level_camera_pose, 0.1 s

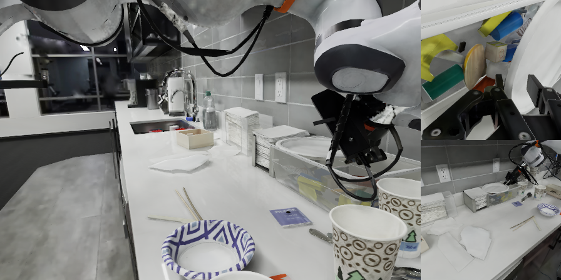R 305 175 593, 5 71 70, -21 -68 70, 34. Camera 302, -1 22 98, 100 4 0
R576544398505571570479432570034

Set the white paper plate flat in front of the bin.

R577547401507572569479433571035
